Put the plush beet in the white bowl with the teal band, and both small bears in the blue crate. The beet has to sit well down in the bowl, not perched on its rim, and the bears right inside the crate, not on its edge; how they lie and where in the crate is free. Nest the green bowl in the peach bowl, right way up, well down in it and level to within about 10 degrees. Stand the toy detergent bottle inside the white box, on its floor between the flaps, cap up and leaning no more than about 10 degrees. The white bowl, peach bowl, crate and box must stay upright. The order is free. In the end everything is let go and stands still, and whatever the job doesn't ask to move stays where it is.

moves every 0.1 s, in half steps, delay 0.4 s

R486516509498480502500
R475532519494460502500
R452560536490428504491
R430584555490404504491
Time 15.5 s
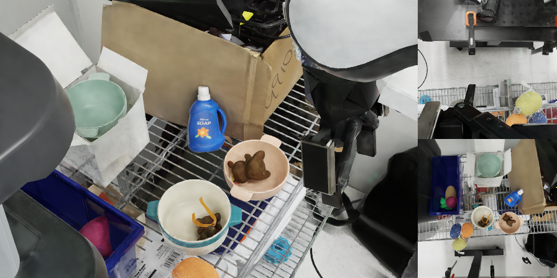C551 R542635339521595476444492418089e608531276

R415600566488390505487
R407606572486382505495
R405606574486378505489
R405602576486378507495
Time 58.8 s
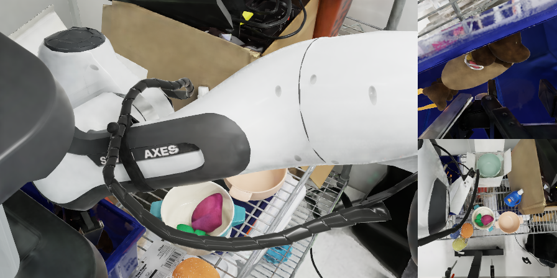C551 R449692352483597480556493418050e559590310

R502496500
R504498498
hold
hold
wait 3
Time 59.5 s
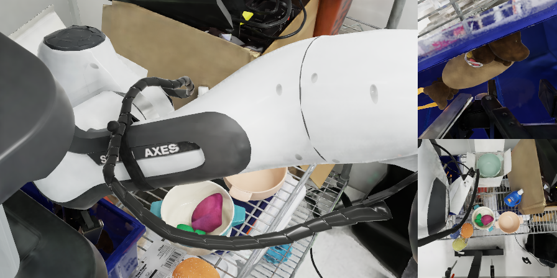C551 R449692352483597480556493418050e559589310

hold
R502480506
R505458512
R510432542506508502492
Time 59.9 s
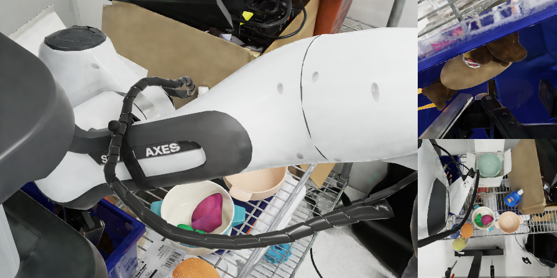C551 R449692352484597480556493418050e560589310

R515414567510518504492
R521420603518530507480
R524434629526540509487
R527464645530546509482
R527488651532548509493
R525512651535548510489
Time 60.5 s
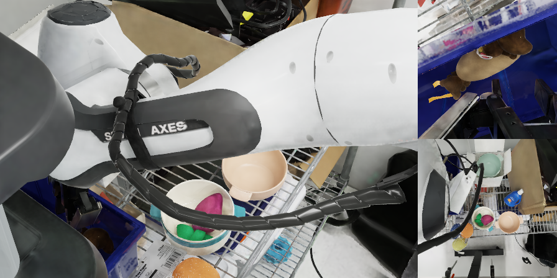C551 R449683358480597484552497414041e562585311

R521524653537548510495
R514528626532540507493
R502528600526530505500
R489522559518518501500
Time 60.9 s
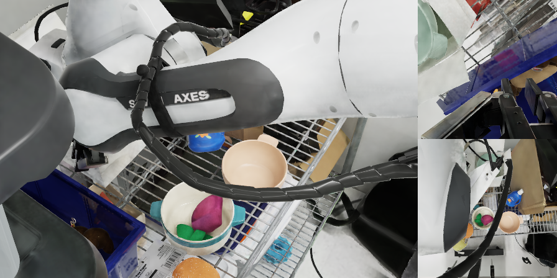C551 R452675380471596502530511405022e565580312

R479514533514508501500
R475508519510502500500
R477506513510500500500
R479506513508498498500
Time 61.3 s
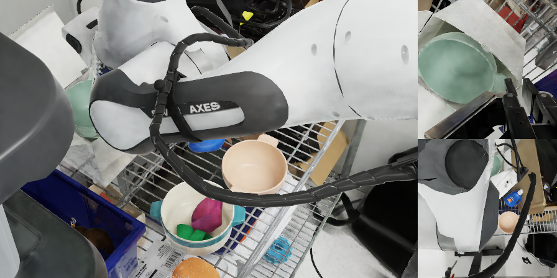C551 R458677398470593520508524403015e565582313

R481510513508498498500
R480508511508498498500
R484502511
R486492511
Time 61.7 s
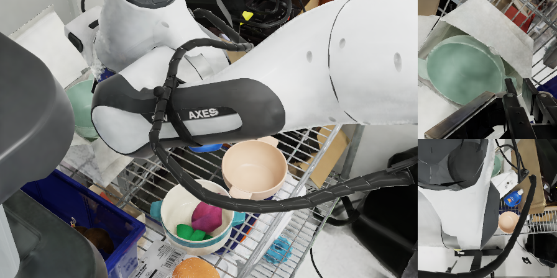C551 R457678400469592523505526403015e564584313

R492486510
R498486508
R504492502
R506498498
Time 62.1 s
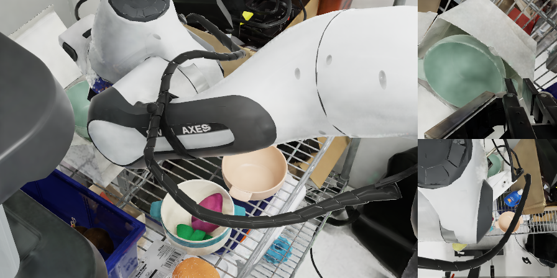C551 R455681400471592525506528404015e562587313

R506502494
R506502494
R506502494
R506502494
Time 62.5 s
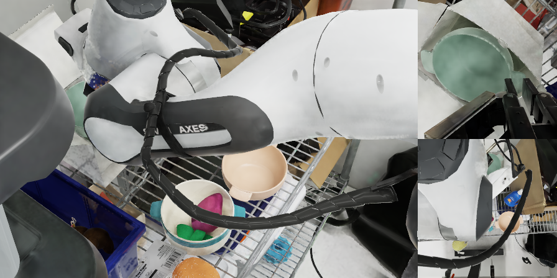C551 R454679402470591527506530405015e562588313

R506502496
R506500496
R504500496
R504498496
R504498498
R502496498
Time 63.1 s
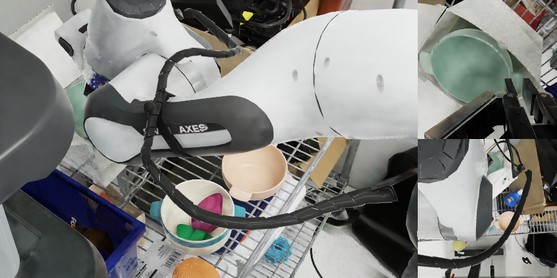C551 R454679402470592527506530405015e562588313

R502496498
R500496496
R500496496
R500496496
R502496498
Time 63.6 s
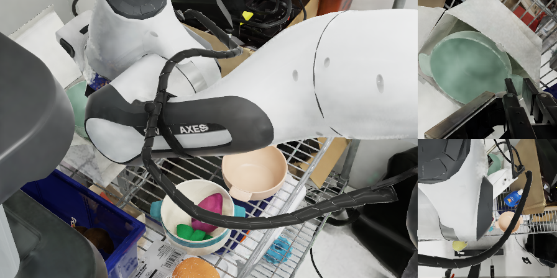C551 R455679402471592527506530405015e562588313

hold
hold
hold
hold
hold
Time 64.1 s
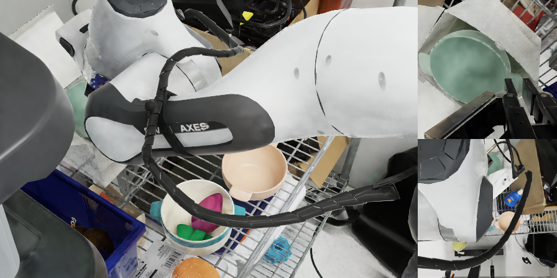C551 R455679401470592526506529405015e562587313

hold
R502500508496514506500
R509500516495530512500
R517498529491554522500
R524496541487572531500
R528498547486584537500
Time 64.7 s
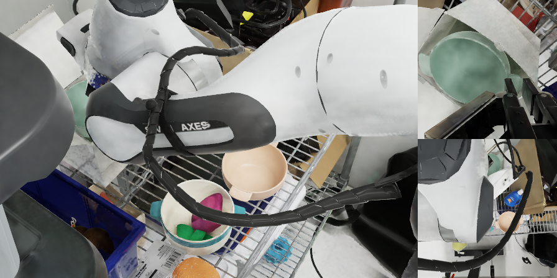C551 R455679401471592526506529404015e563586313

R528498549486590539500
R524500547486592539500
R518502545486594539500
R512504546488594539500
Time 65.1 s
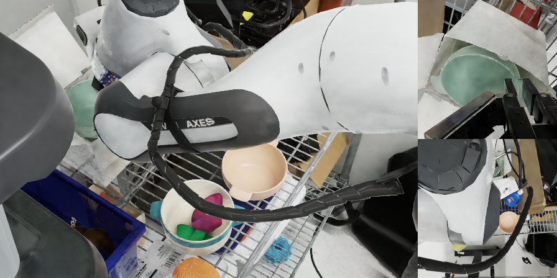C551 R458679405469591528479522405015e563586313

R506508550488594539500
R498510544491578532500
R490514540495562528500
R479510529501538520500
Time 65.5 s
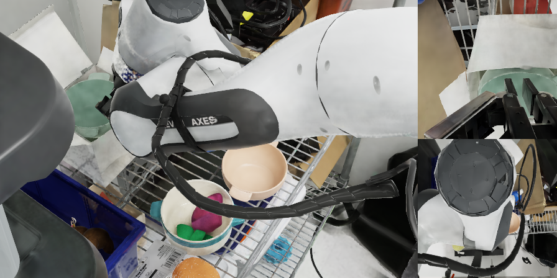C551 R463679413468588535435507424015e562585312

R473506521505520514500
R471504515506508508500
R470502511508504506500
R470502511508502506500
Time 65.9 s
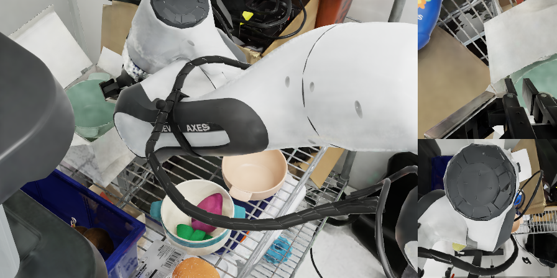C551 R468680418472587540411492455015e560586310

R470502509508500506500
R472504507506500506500
R480502507504500504500
R488500507
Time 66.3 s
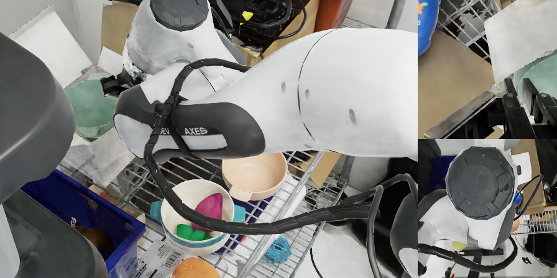C551 R468681419472587541409490460015e559588310

R496496508
R500494506
R504494502
R504498498
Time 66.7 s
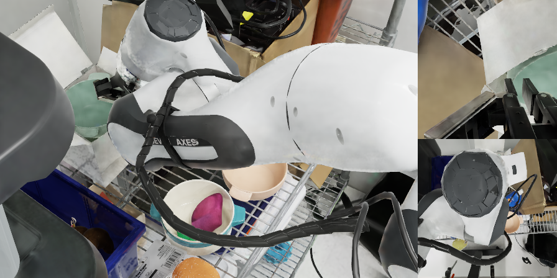C551 R464682419470585544409489460015e558591309

R506500498
R506500496
R506500496
R504500496
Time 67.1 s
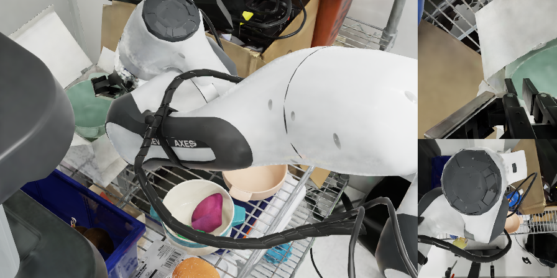C551 R463681420470584545409489460015e558592309

R504500496
R504500496
R504500496
R504500496
R502500494
R502500494
R500498494
R502496496
R502496498
hold
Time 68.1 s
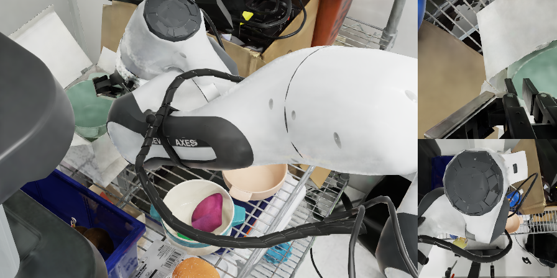C551 R464681420470584545409489461015e558592309

hold
hold
hold
hold
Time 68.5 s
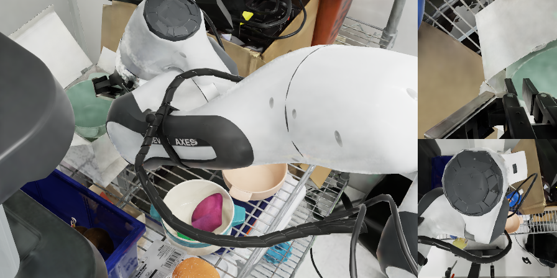C551 R464681420470585544409488461015e558592309

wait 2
R496510506
R493522512
R487530519
R483534525
R479532527
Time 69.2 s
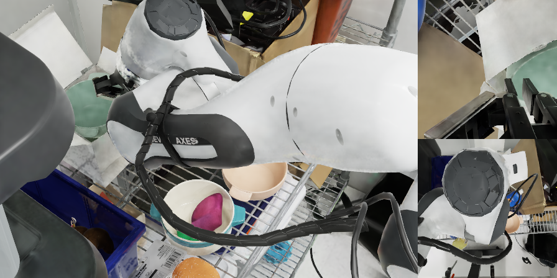C551 R464681420470585544409488461015e558592309

R477532527
R475530525506498502500
R477532521
R479538519
